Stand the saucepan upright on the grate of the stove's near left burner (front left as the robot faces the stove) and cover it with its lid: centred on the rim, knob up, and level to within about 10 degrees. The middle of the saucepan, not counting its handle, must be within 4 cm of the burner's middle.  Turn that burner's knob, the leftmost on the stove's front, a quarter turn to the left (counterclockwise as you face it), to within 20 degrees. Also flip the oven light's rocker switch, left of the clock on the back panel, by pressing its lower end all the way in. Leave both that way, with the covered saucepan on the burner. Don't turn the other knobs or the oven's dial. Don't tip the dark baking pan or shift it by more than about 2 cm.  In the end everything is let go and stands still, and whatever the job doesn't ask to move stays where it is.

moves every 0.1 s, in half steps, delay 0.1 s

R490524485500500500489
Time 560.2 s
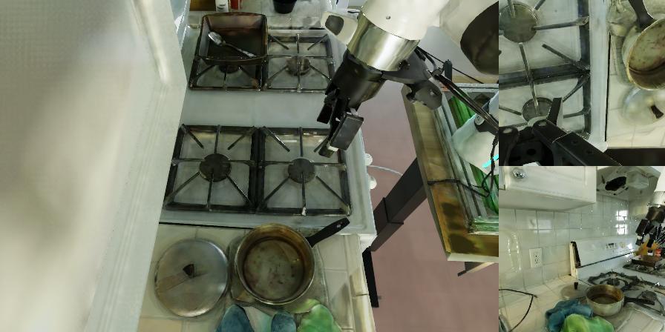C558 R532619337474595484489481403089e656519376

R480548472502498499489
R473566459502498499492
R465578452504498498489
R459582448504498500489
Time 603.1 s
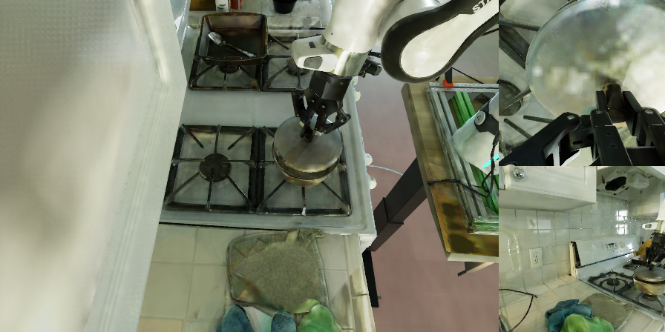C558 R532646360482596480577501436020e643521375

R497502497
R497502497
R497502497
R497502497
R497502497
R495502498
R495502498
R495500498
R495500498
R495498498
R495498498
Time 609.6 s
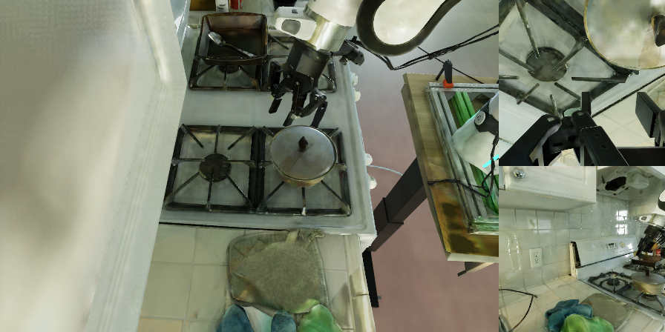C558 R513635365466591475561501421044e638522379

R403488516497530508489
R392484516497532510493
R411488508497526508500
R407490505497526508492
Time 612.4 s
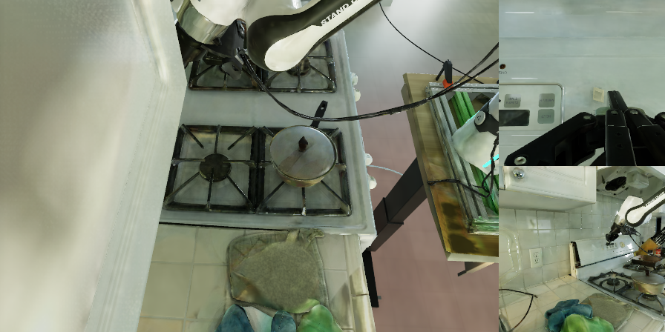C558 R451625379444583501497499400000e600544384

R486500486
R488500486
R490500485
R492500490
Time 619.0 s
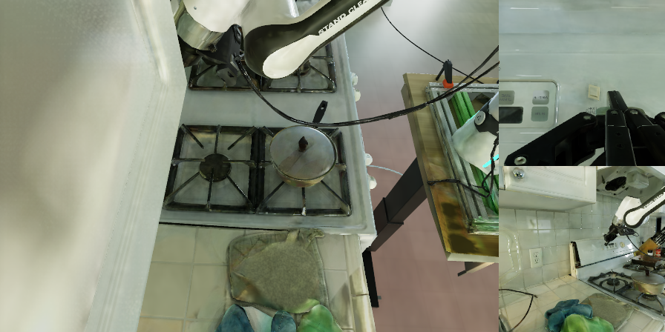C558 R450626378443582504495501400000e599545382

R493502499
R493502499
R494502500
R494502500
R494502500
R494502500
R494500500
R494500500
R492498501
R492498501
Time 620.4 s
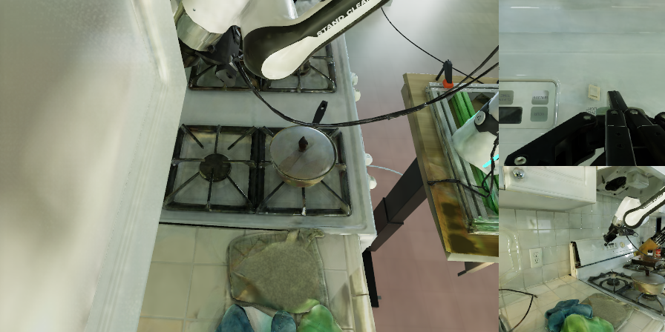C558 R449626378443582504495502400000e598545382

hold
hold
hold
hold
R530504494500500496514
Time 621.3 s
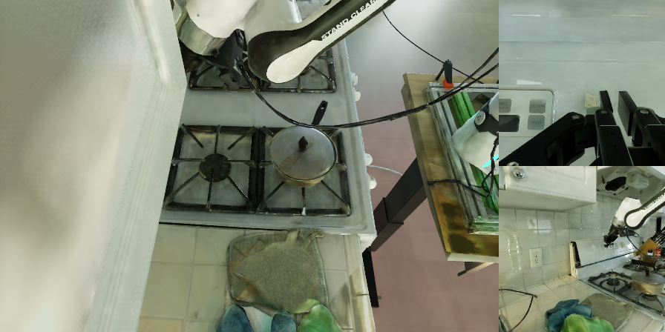C558 R454629376445583505496503400011e601543381

R616500487504502488500
R628504487505502487500
R615502490504502488500
R619504490504502488500
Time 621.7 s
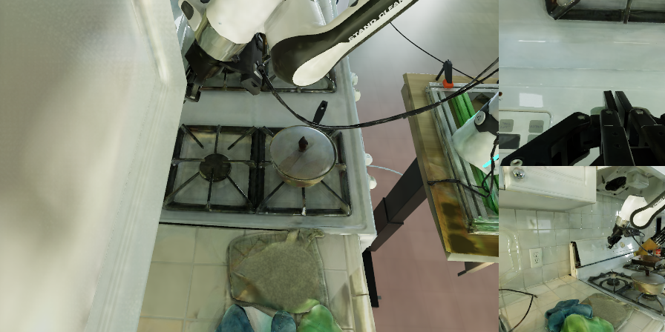C558 R465630373449586507495505400007e607537379

R624506491504502488500
R633508491505502487500
R616506494504500488500
R620504492504500488508
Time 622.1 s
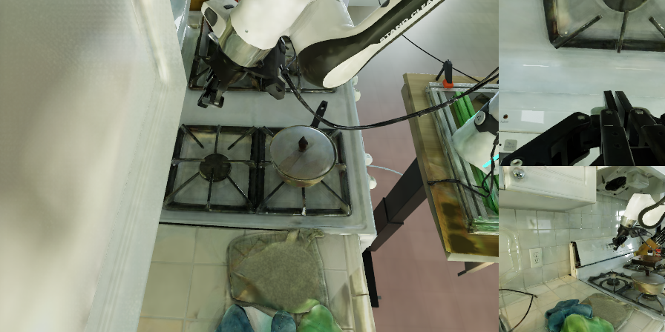C558 R477631371452588509495507400007e615532378

R623504493505502487508
R633508491507502484506
R618506493505502485500
R620504492505502485500
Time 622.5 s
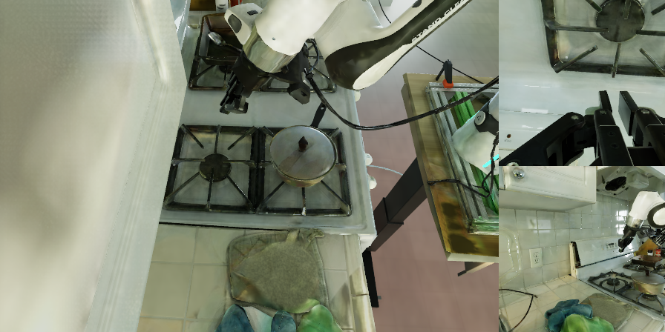C558 R489633369456589510496509401015e622528378

R623506493505502487500
R631508492507502484500
R617506496505502487500
R619506495505502487507
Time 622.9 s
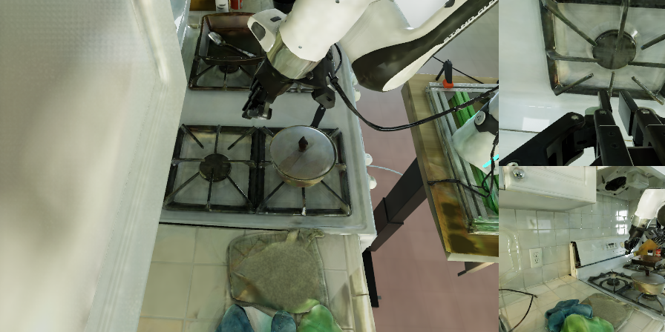C558 R501634367461591512496511401015e629525378

R623508493507502486507
R631512492507502484505
R615510492505502487500
R615512492505502487500
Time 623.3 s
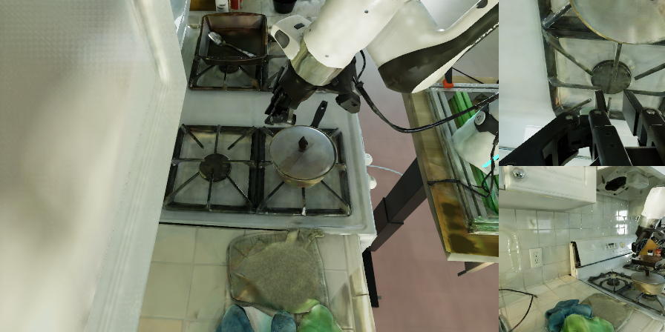C558 R513636365465593514496514401022e637522378

R620516492507502486500
R627520489507502486500
R611516491506502489500
R612518493508502488500
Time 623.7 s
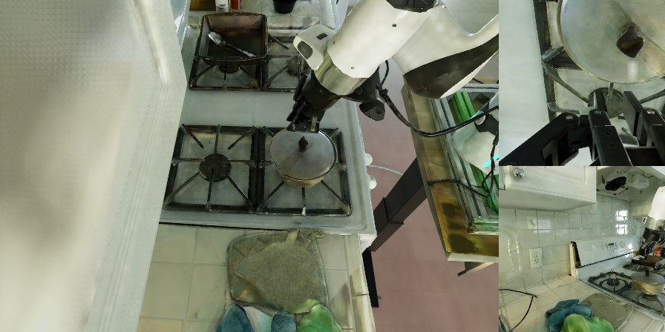C558 R525639362470594516497516401022e643521378

R615522496507502486500
R623528493507500486500
R606522496506500489500
R609524497508502488500
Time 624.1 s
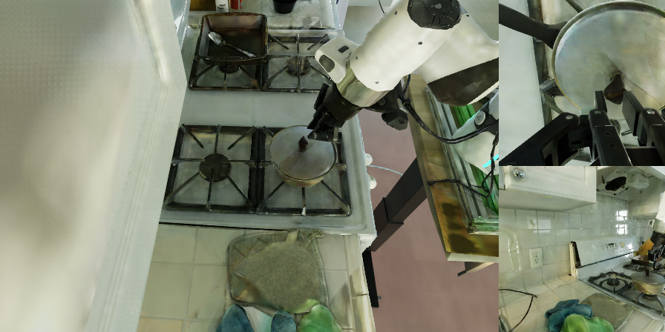C558 R537644360474595518498518402022e648520378

R609528497508502488500
R617534496509502485500
R601528498508502488500
R603530499508502488500
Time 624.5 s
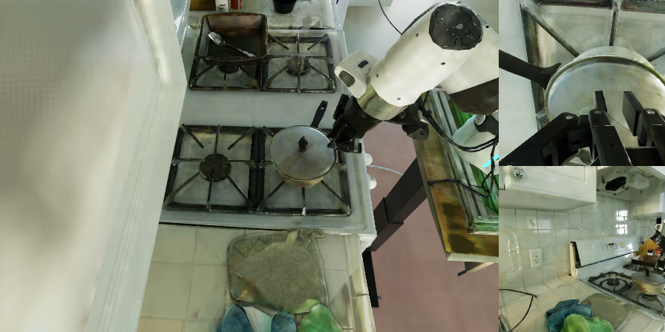C558 R548649357479596520498520402022e652519378

R605532498508502488500
R611538498508502488500
R598530501506502489500
R600532502506502489508
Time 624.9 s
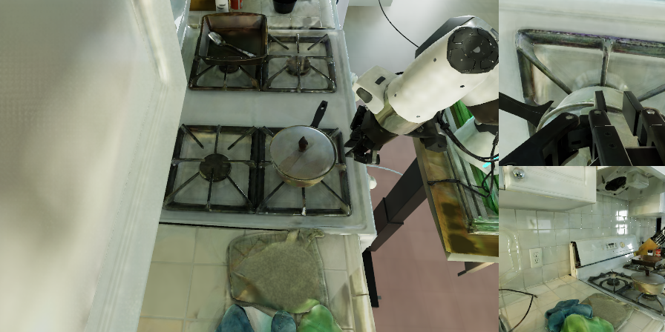C558 R559654355484596522499522403022e654519377

R603534503508502488508
R608538501508502488505
R596532502506504489500
R588530505506504489513
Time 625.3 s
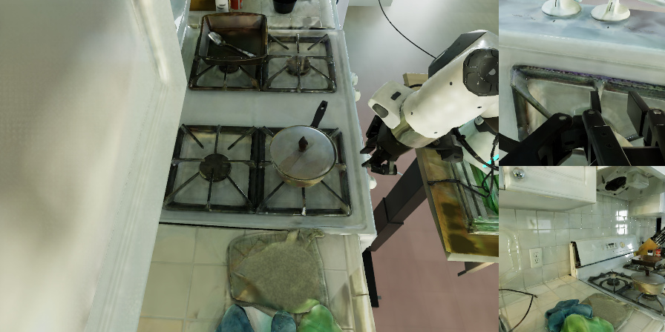C558 R570660353488596524501525403030e656519377

R577526510507504491513
R572524512505504491509
R565522512505504491500
R559518513505502491500
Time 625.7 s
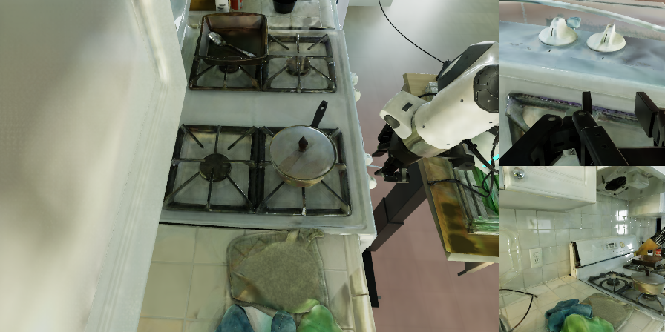C558 R577664353491596526501526404042e656519376

R554516510504502494500
R549514508504502494500
R547514509504504494500
R544514508502504495500
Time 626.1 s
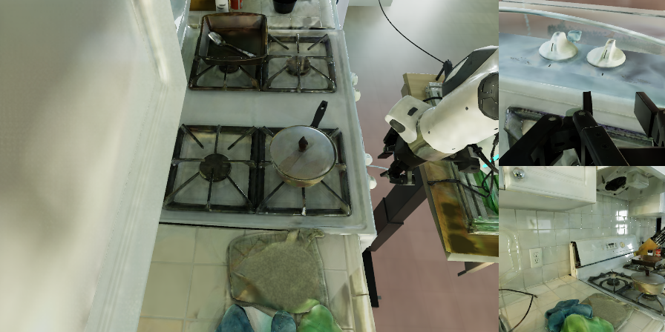C558 R580666353492596527501527404042e656519376

R544516508502502495500
R541514509502502495500
R535512507
R531508507
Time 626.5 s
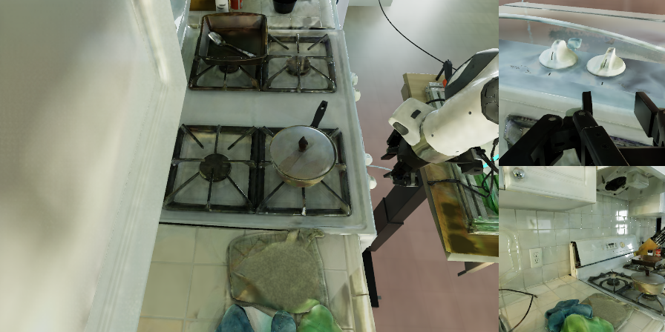C558 R583667353493596528502528404042e656519376

R528506506
R526506507
R526506507
R523504508
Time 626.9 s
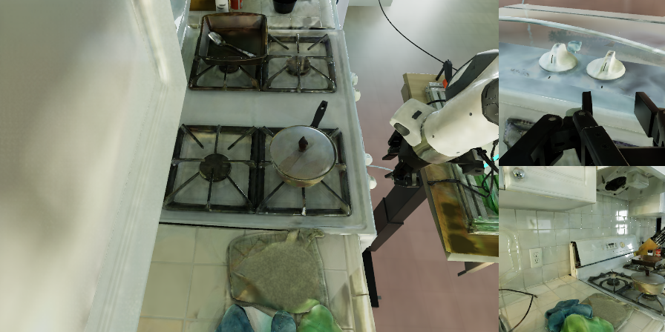C558 R584668353494596528501528404042e657519376

R516500507
R509496505
R502494504
R499494503
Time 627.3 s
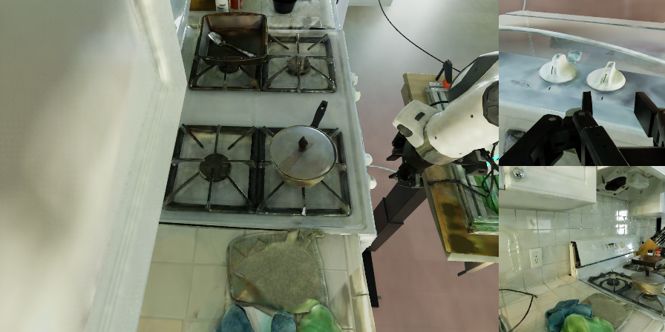C558 R586669354495596528501528404042e657519376

R497496503
hold
hold
hold
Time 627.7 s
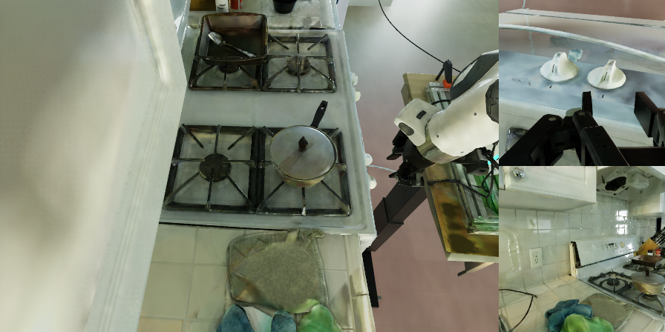C558 R586668354495596528501528404042e657519376

hold
R500530506499500498500
R503560512495500498500
R501584513493500499500
R502604510490502497500
R503614503488504496500
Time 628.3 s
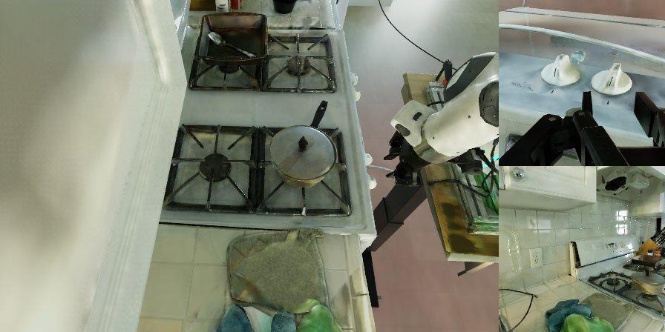C558 R586675357493596528501528404042e650520375

R504614498488504496500
R500606496490506496500
R494598496491506495500
R491582495491504495500
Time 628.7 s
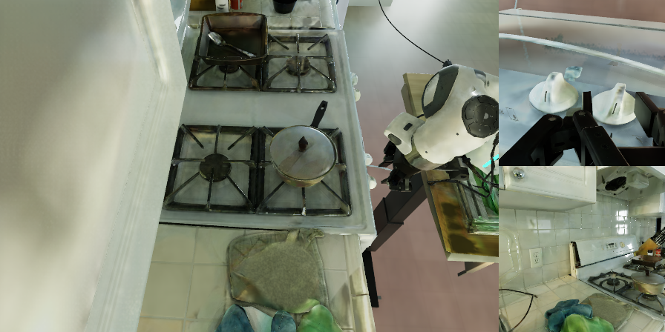C558 R588688359494597526501526403042e633524374

R491572495492504497500
R493556492493502499491
R494544491495502498491
R496534491495502498485
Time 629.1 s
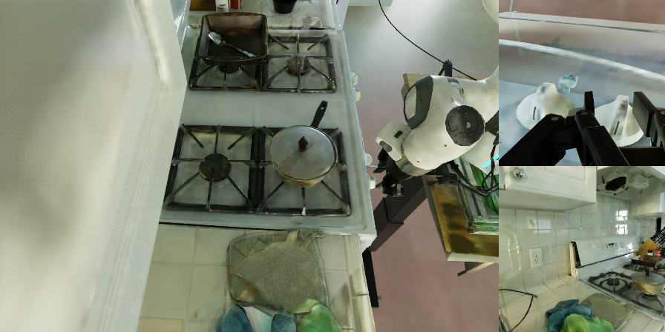C558 R587695360495597525500525403033e622528374

R495526489495502498491
R498520490497500499490
R498518496
R499516498508498499495
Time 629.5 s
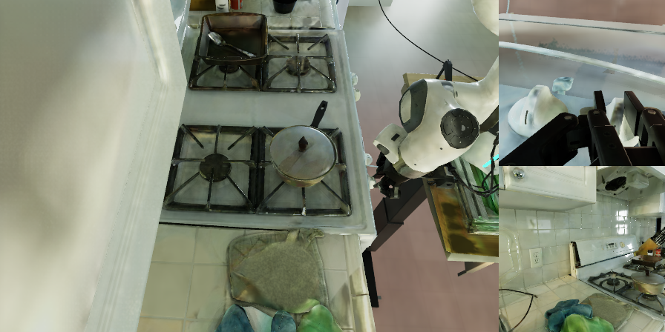C558 R587696359496597524500524403020e620529373

R499516503517498500500
R499514503532494498500
R499512507542494498500
R499510507550494497500
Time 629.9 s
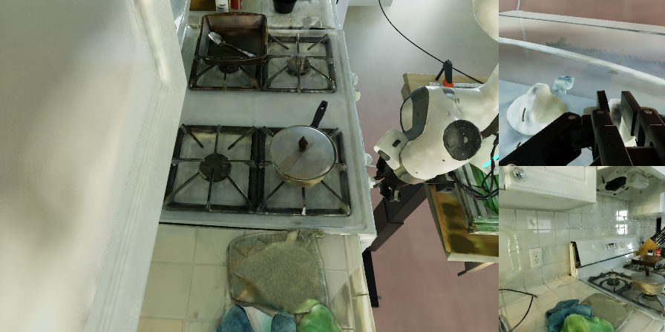C558 R587697359495594534503534406019e619530370

R499508507552492496500
R499508507552492496500
R499508509552492496500
R500508511554492495500
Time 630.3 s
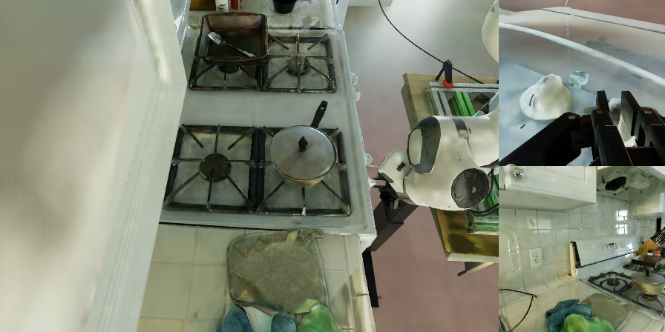C558 R587697360493582556508557418019e616534361

R500508511555494497500
R500508511557494496500
R498508512557494496500
R498506512557494496500
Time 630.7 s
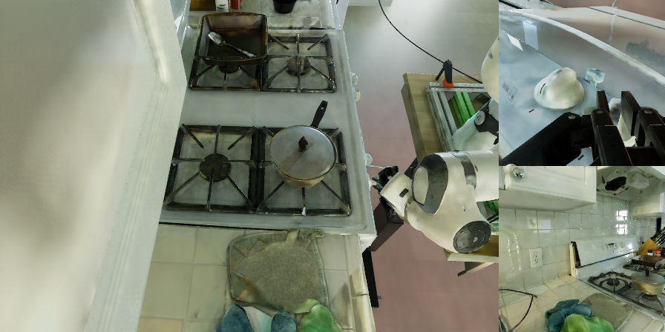C558 R587696360490565575513576436019e610542351

R499506513557494496500
R499506513557494496500
R499504513558494498500
R499504513559494497500
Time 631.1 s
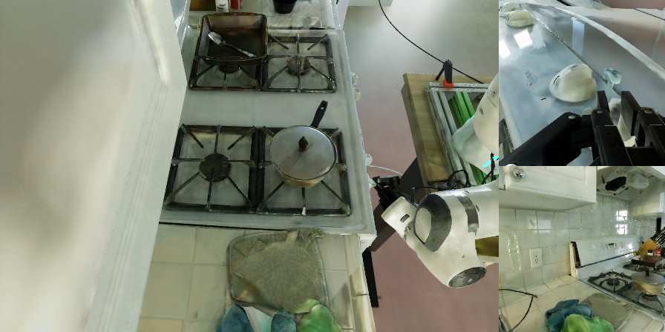C558 R587696361486544589516589458019e606554340

R499504513559494497500
R499502513559494496500
R498502512559494496500
R498502512559494496500
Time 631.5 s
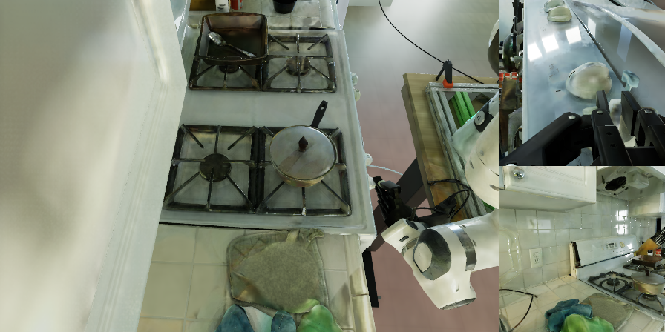C558 R587696362481519596518597484019e605568329

R497500510561494495500
R499502507550496497500
R500502504542498496500
R501504502527500498500
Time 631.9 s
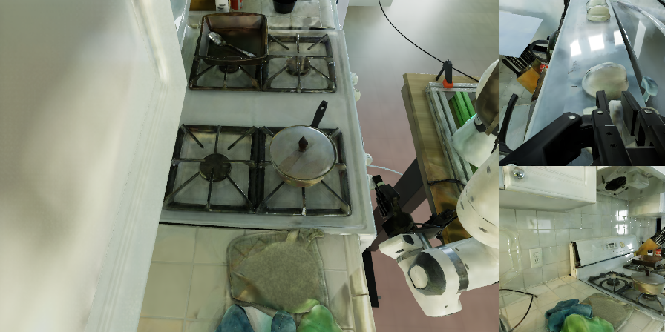C558 R586695363477496597519598509019e606580322

R500504500516502498500
R500504500510504498494
R502502499507504497494
R502502499506504498515
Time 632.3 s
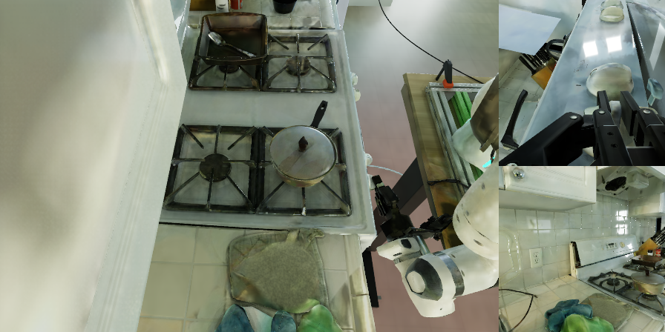C558 R586695363477491597519597514013e606586320

R502502499506502498519
R502502499504502498516
R502504499504500498506
R503504501
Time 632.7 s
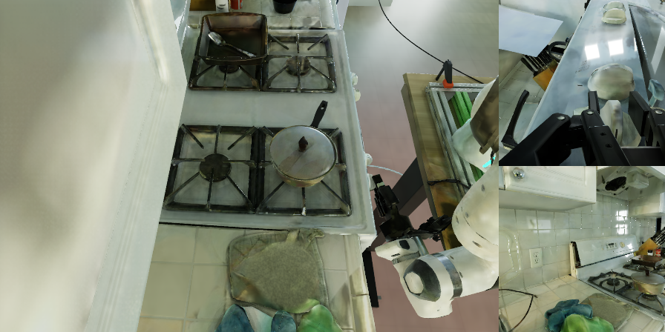C558 R586695363478489597520597515032e607587319

R503504501
hold
hold
hold
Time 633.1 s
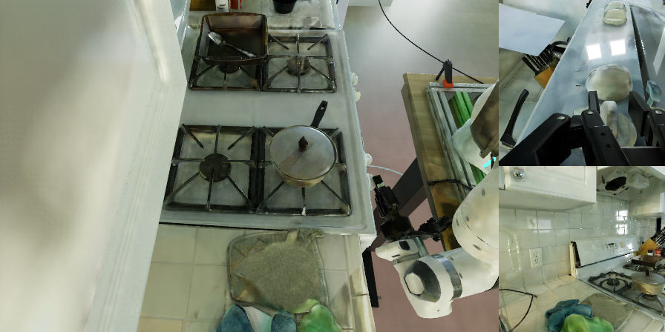C558 R587696363477488597520597517032e607588318

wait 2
R499498481
R498498464
R499498455
R502500452
R502504458
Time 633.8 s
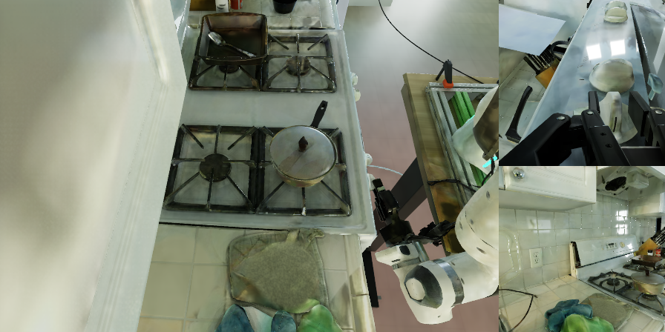C558 R586695358478488597520597516032e609588317

R503506466
R505506474
R504506479
R504506479
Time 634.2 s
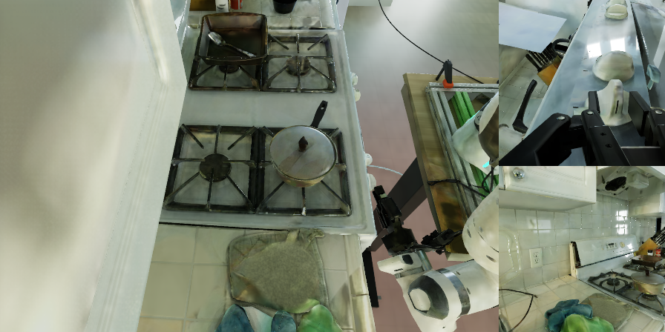C558 R586695354477488597520597516032e610589316

R504506477
R505506481
R505506485
R505504491
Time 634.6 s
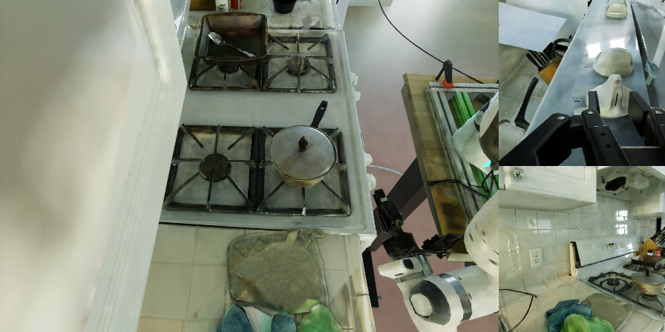C558 R586695351477488597520597516032e611590315

R505504496
R505504496
R505504496
R505504496
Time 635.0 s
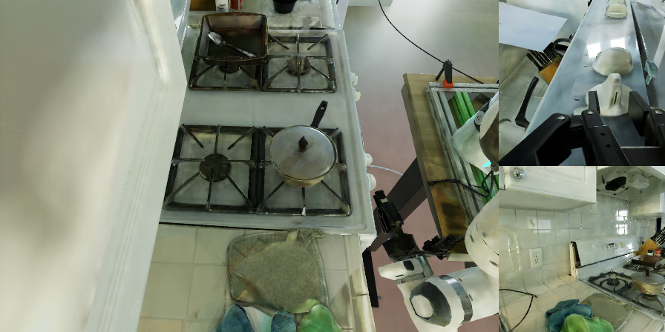C558 R586695351477488597520597516032e611590315

R502502499
hold
hold
hold
